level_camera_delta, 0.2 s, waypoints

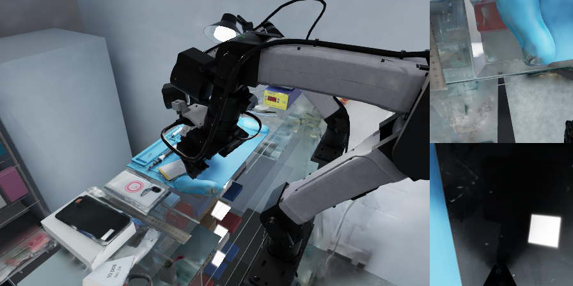R -16 490 713, 19 98 0, -81 16 56, 0. L -16 349 429, -22 95 20, 67 0 74, 93. Camera 514, 0 57 82, 100 0 0

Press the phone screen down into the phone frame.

R500494500500500501500 L500500500500500500501
